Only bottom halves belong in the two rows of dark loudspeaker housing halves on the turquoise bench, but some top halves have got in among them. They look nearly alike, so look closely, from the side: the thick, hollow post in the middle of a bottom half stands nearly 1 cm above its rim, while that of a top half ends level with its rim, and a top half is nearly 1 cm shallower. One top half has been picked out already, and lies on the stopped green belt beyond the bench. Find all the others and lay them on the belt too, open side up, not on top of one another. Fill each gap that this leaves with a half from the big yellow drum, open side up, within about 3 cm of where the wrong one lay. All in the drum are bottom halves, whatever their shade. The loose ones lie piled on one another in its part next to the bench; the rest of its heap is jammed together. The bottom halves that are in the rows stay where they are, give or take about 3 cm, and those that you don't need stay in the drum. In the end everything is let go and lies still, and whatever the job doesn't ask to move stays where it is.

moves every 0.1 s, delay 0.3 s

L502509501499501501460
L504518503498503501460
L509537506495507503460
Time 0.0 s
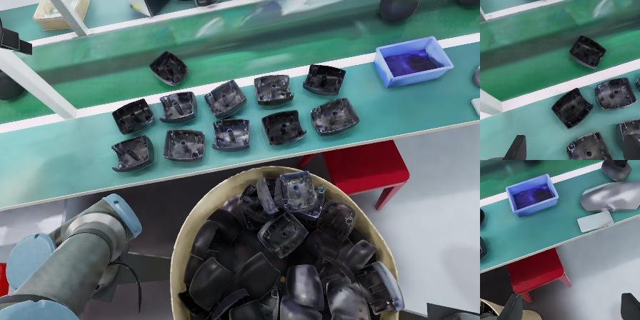C566 R642582296507586550598503481087 L380586350510588547599498483088

L512549508493511504461
L516562510490516507476
L516566511489519508485
L517569511487522509495
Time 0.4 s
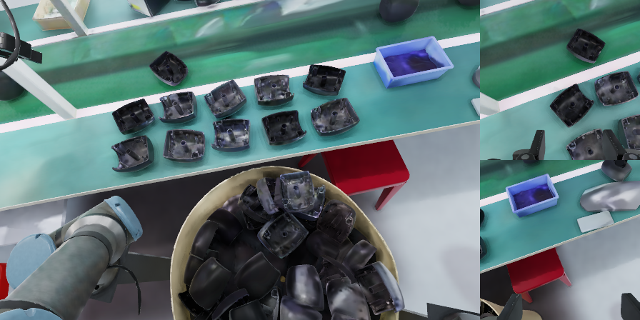C566 R642582296507586550598503481087 L383598352510591541597500476047

L516569510486522510500
L516569510485523510500
L516569510485523510500
L517568511486522509500
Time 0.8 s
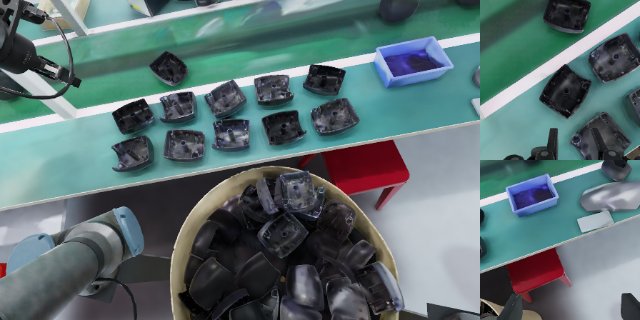C566 R642582296507586550598503481087 L389622356508597524587505451032

L517568511487521509500
L515564510489517507500
L514560509491514506500
L510544506495508504500
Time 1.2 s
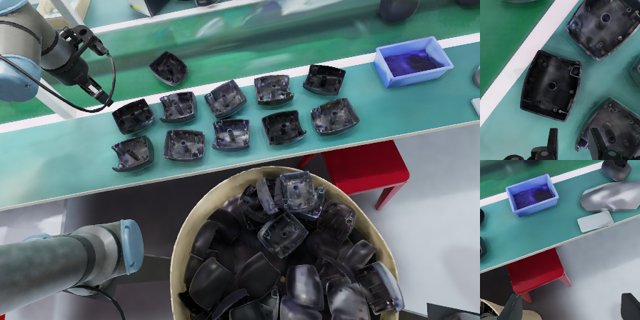C566 R642582296507586550598503481087 L395650360499600503567503426032

L507531504497505503500
L502514501
L501506501
hold
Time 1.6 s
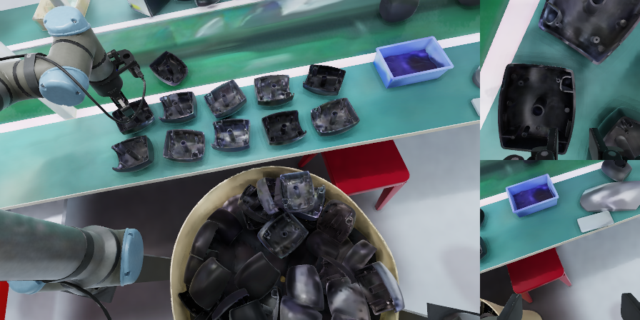C566 R642582296507586550598503481087 L399665362494600497559501419032

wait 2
L500510500
L500519499
L499531498
L499534498
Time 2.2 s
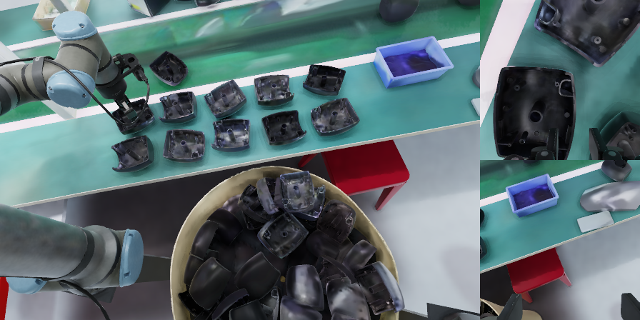C566 R642582296507586550598503481087 L399667362494600497559501419032

L499531499
L499524499
L498516499
L498513499
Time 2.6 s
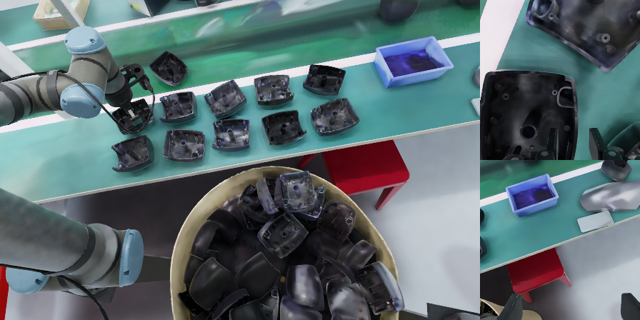C566 R642582296507586550598503481087 L399678362494600497559501419032

L499507499
L500503500
hold
hold
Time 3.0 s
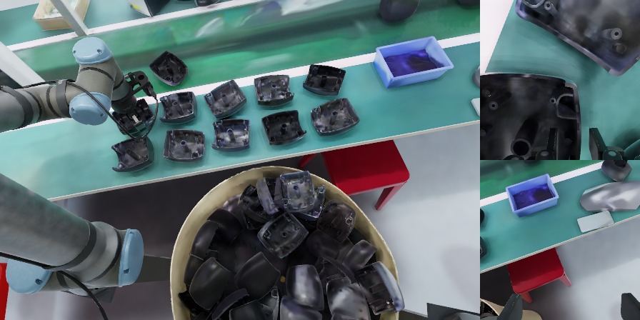C566 R642582296507586550598503481087 L398683362494600497559501419032

hold
L500500500501499500468
L500500500501499500468
L500500500500500500469
L500499500500500500484
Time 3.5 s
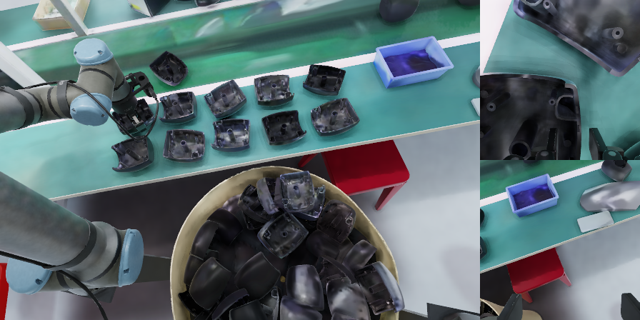C566 R642582296507586550598503481087 L398683361494600497559502419024

L500495500500500500492
L500491500500500500493
L500481500500500500493
L500473501
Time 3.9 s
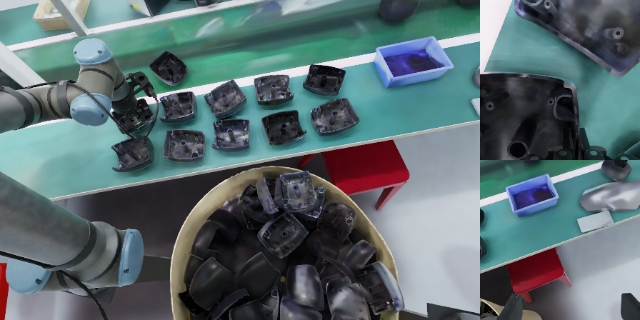C566 R642582296507586550598503481087 L398683361494600497559502419008

L499470501
L500473500
L500484500
L500493500
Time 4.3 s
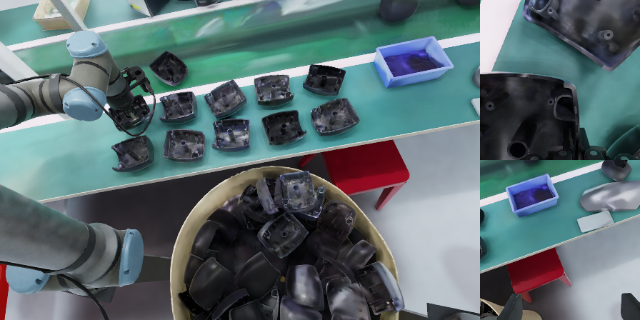C566 R642582296507586550598503481087 L398674361494600497559502419008

hold
hold
L497501509
L493503518
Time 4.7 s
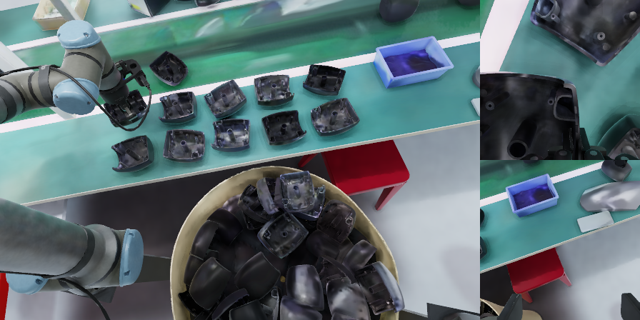C566 R642582296507586550598503481087 L398671361494600497559502419008

L486507536
L482510548
L477512560
L476513563499500499493
L475514563
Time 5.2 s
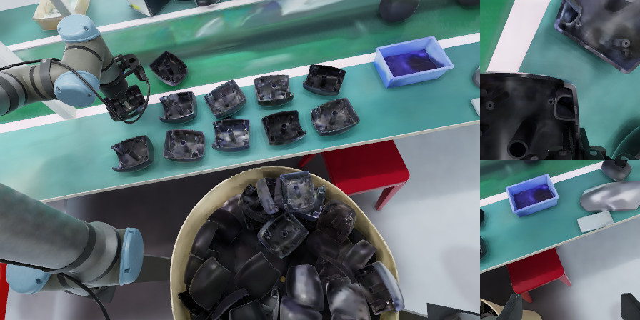C566 R642582296507586550598503481087 L394672372494600498559502420008

L477515561
L481514549
L485512540
L489510527
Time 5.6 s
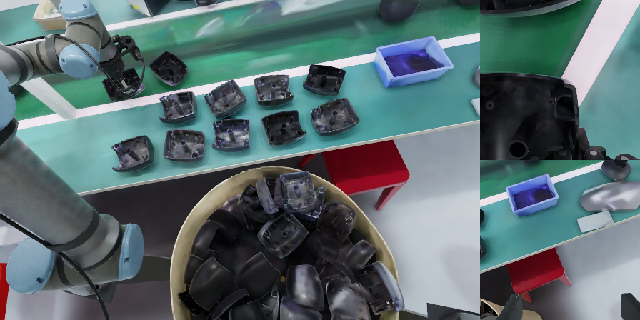C566 R642582296507586550598503481087 L386677395494600497559501419008

L491509522
L495511511
L498512505
L499511500
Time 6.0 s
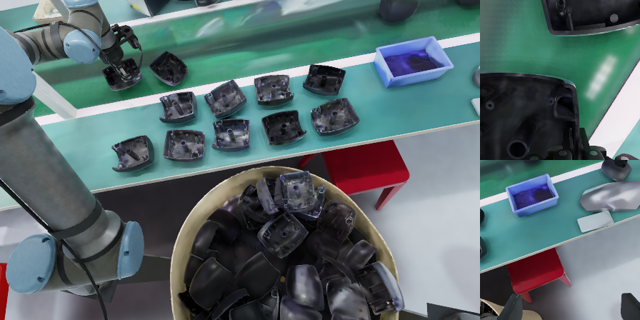C566 R642582296507586550598503481087 L381681408494600497559501419008

L500509499
L500506499
L500504499
L500503499
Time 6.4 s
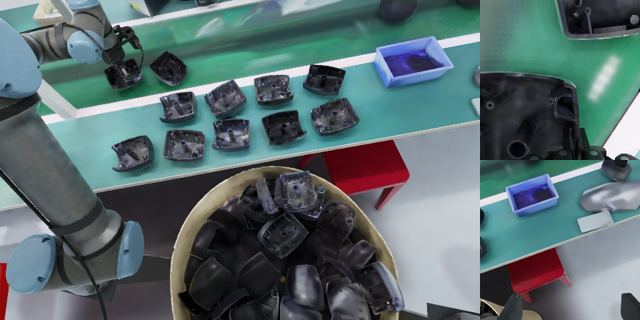C566 R642582296507586550598503481087 L381684409494600497559501419008

L500502499
hold
hold
hold
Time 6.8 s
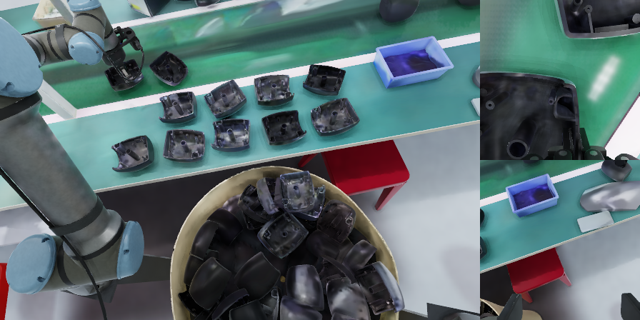C566 R642582296507586550598503481087 L381684409494600497559501419008

hold
L500501499499500500525
L500501499499500500525
L500501499499500500525
L500499501500500500513
L500491501
L501485501
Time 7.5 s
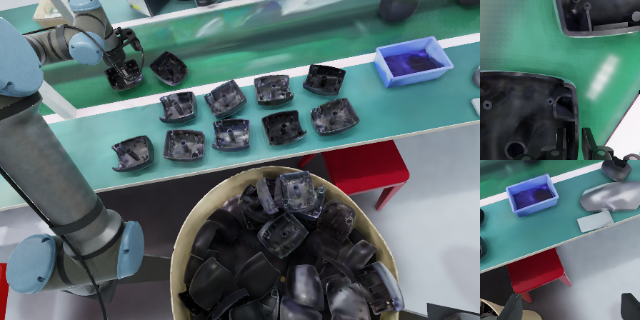C566 R642582296507586550598503481087 L381685409494600496559500419032

L512478496
L523477491
L544478481501502500500
L557482474500503500500
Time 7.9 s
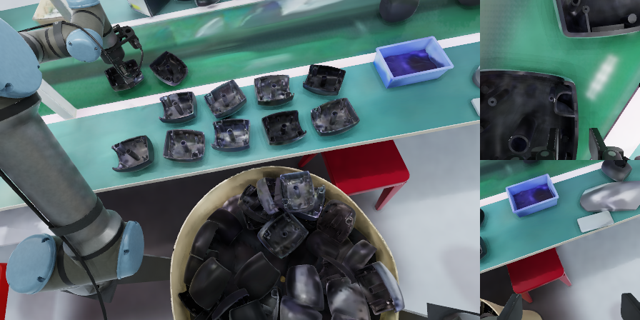C566 R642582296507586550598503481087 L383680408494600496559500420032

L567485469500504500500
L567487468500503500500
L568490468500504500500
L569491468500504500500
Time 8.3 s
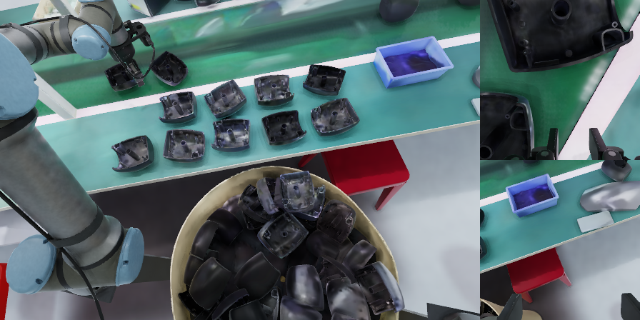C566 R642582296507586550598503481087 L403674399494600496556500417032

L569492468500505500500
L568492467501505500500
L568492467500505500500
L568492467500505500500
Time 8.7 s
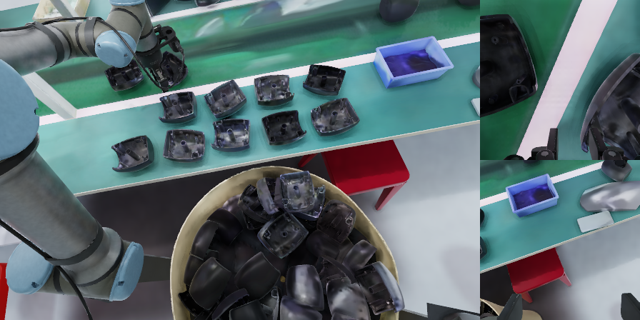C566 R642582296507586550598503481087 L428671387494600497552500414032

L568492468500505500500
L568492468501505500500
L569492468500505500500
L569493467500505500500
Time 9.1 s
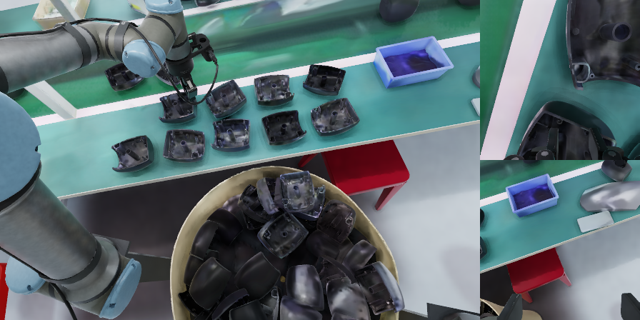C566 R642582296507586550598503481087 L450669377493600497547501412032

L568494468500505500500
L568494468500505500500
L568494468500504500500
L569494467500504500500
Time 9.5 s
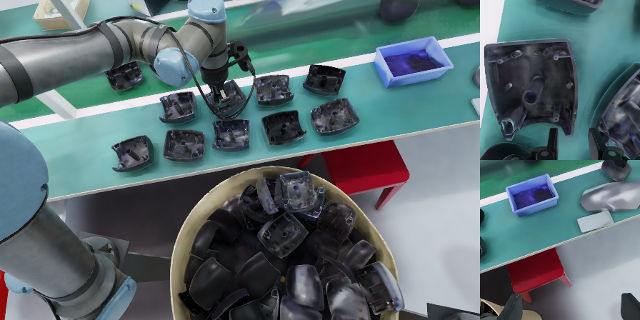C566 R642582296507586550598503481087 L475666365493600498541501409032

L568495467500504500500
L568497467500504500500
L563499469
L559501472500502500500
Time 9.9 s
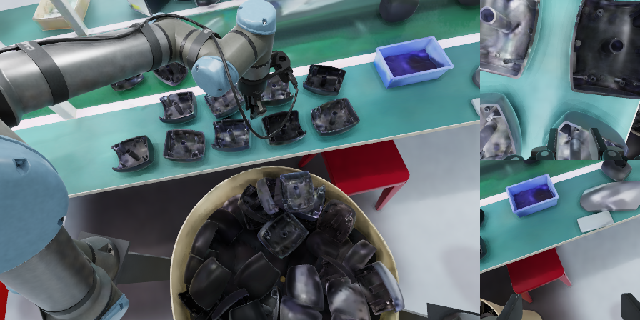C566 R642582296507586550598503481087 L500664353493600499536501407032

L540506480
L525510487
L509508494
L505503497
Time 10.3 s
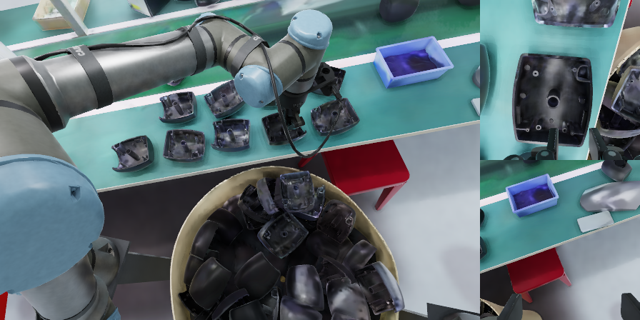C566 R642582296507586550598503481087 L521664343493600499533501406032

hold
hold
hold
L499510499
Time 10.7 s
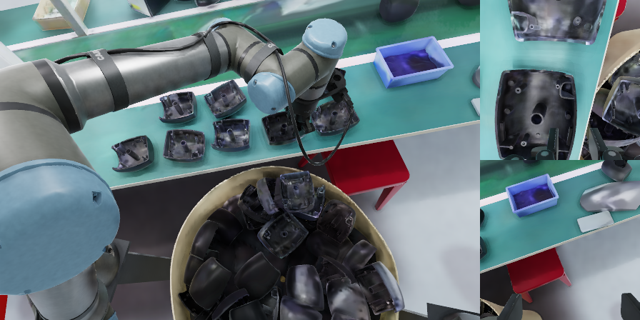C566 R642582296507586550598503481087 L523666341493600499533501406032

L498520498
L497531498500499500500
L497534498
L497531499
L498525499
L498517500
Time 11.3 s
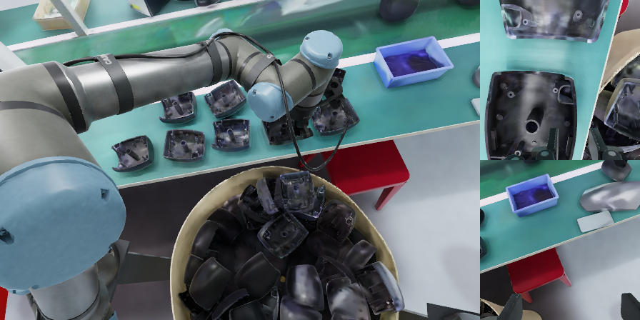C566 R642582296507586550598503481087 L522675341493600499534502406032

L498514500
L498508500
L499504500
hold
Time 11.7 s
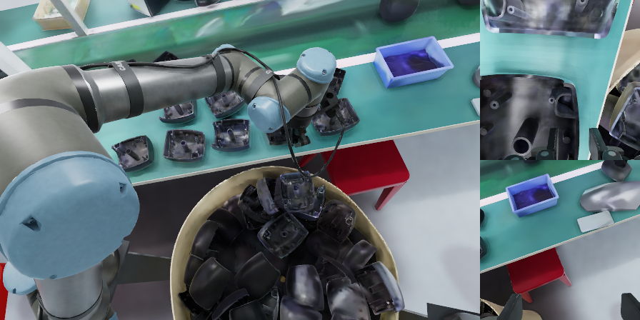C566 R642582296507586550598503481087 L522682340493600499534502406032

hold
L499500501500499500468
L499500501500499500468
L499500501500499500469
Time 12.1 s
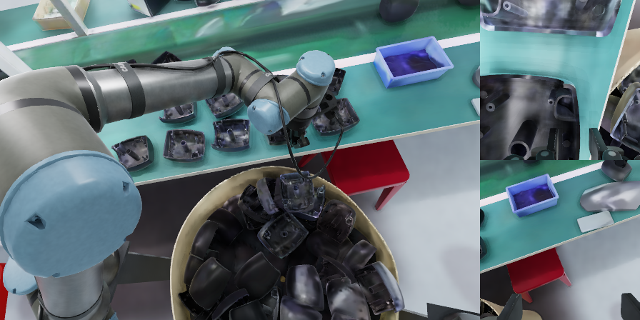C566 R642582296507586550598503481087 L522683340493600499534502406032

L500500500500500500485
L500496500500500500492
L500491500500500500493
L500480500500500500493
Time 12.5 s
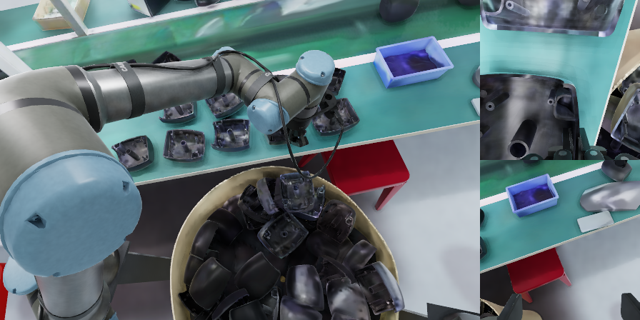C566 R642582296507586550598503481087 L522683341493600499535502406008

L501471501
L501468501
L501471501
L501481501
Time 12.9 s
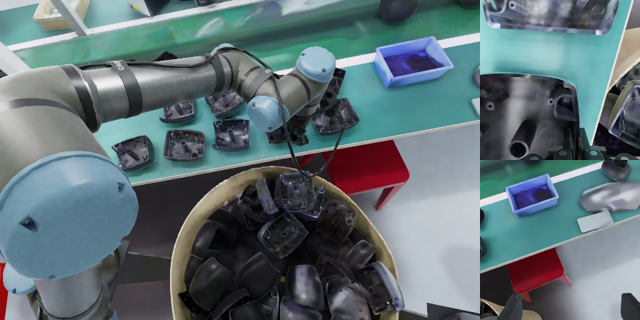C566 R642582296507586550598503481087 L521676340493600499535501406008

L501490501
L501497501
L501497501
L500498500
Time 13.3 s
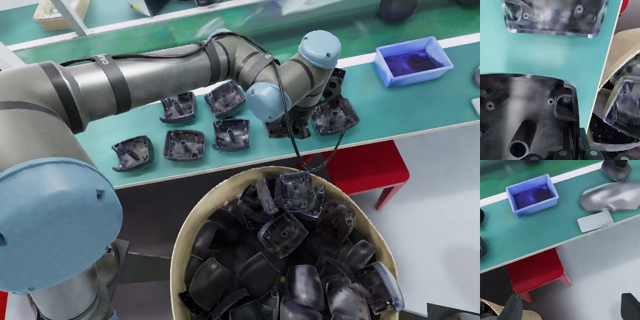C566 R642582296507586550598503481087 L521671340493600499535501406008

hold
hold
hold
hold
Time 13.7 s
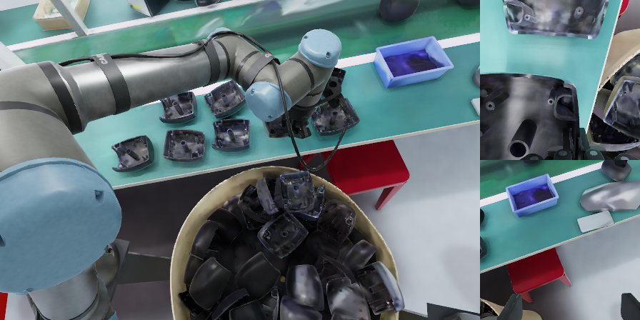C566 R642582296507586550598503481087 L522670341493600499535502406008

L497492504
L495484508
L483477525
L473477538
L462483553
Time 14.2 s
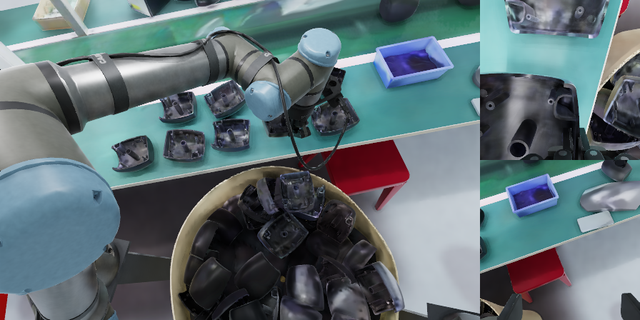C566 R642582296507586550598503481087 L520667343493600499535501406008

L461489557
L458495561
L458498561
L457503560
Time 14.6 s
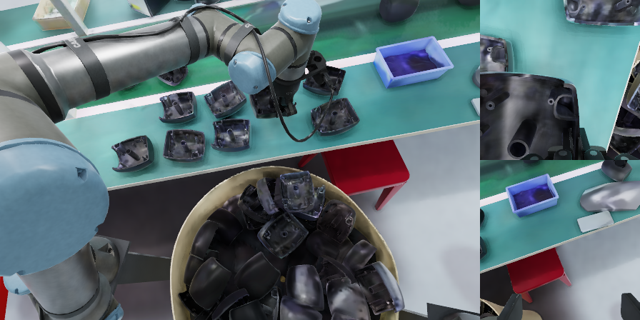C566 R642582296507586550598503481087 L509662358494600499535501406008

L458504560
L458506560
L458508560499500500493
L458512559
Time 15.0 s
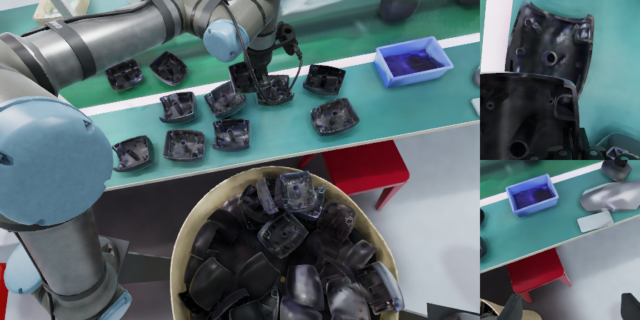C566 R642582296507586550598503481087 L494661381494600499535502406008

L458515559
L460521556
L462527554
L471532540
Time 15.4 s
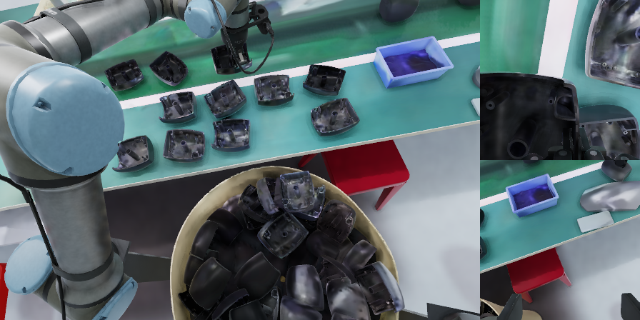C566 R642582296507586550598503481087 L479664402494600499535501406008

L479533529
L489530514
L494526509
L498520503
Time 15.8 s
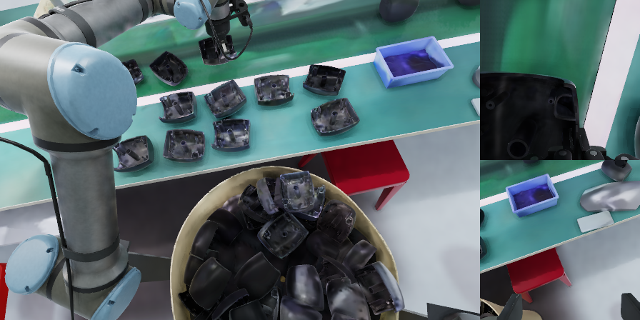C566 R642582296507586550598503481087 L467676419494600499535501406008

L499517501
L500513500
L500511499
L500507499
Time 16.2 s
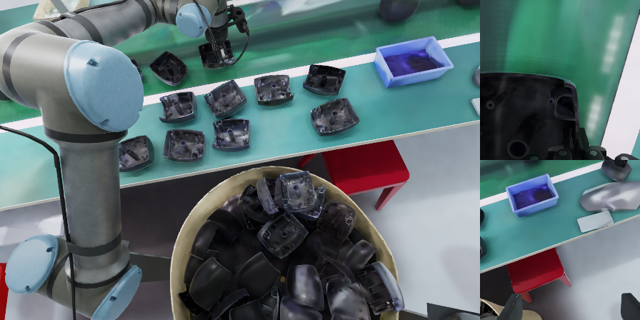C566 R642582296507586550598503481087 L466682421494600499535501406008

L499504499
L500502500
L500502500
L500502500
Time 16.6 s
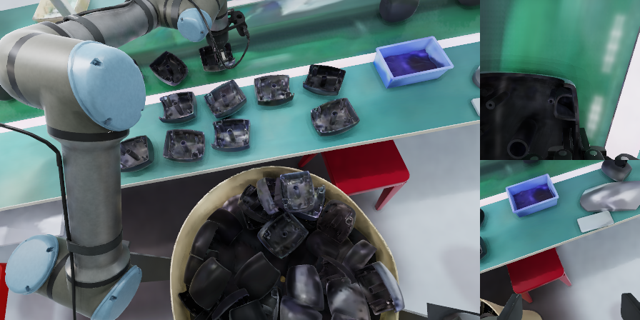C566 R642582296507586550598503481087 L466684421494600499535501406008

L500502500
L500502499
L500502499
hold
L500501499499500500525
L500501499499500500525
L500501499499500500525
L500500501500500500514
L500493501
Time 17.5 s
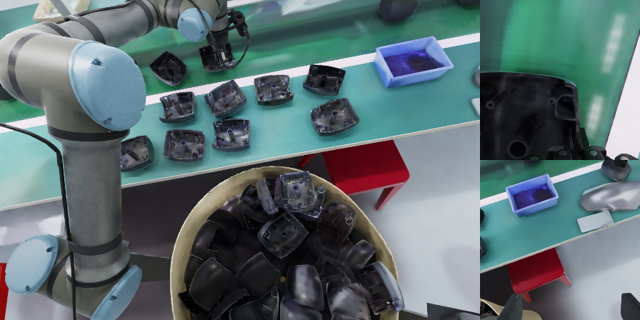C566 R642582296507586550598503481087 L466684420494600498535500406018

L501486501
L512478496500502500500
L523473492500504499500
L544473483500511498500
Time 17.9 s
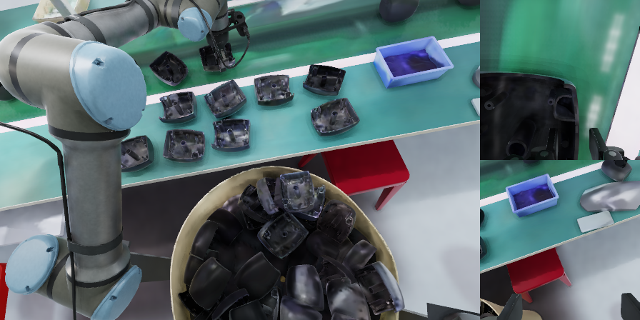C566 R642582296507586550598503481087 L466683421494600497535500406033

L556475478500515497500
L567478473500521497500
L567481473500522497500
L569484472500525496500
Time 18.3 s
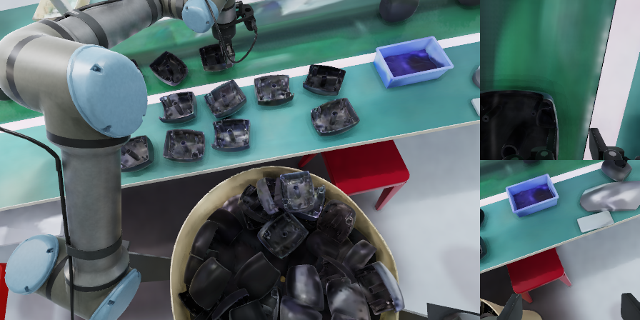C566 R642582296507586550598503481087 L482674414496600498521499402033

L568488471500526496500
L568488471500526496500
L568489471500526496500
L569490471499524496500
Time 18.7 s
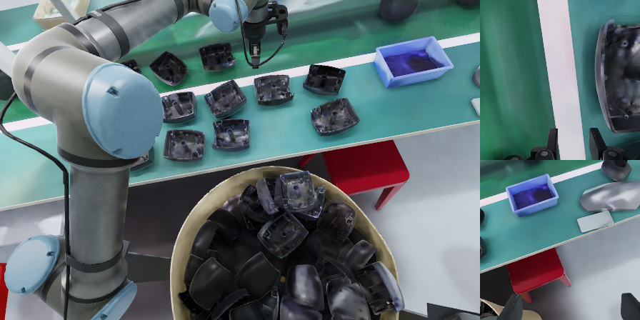C566 R642582296507586550598503481087 L504668406500600499494499400033

L569492470499524496500
L564495473499519497500
L559497475500516498500
L541503482500509499500
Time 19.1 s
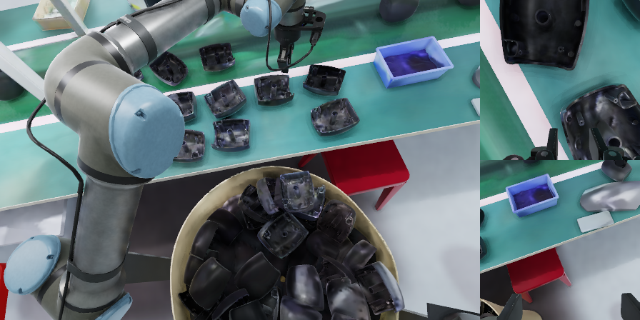C566 R642582296507586550598503481087 L532664394505600498460500408033

L527508487500505499500
L509508494
L505503497
hold
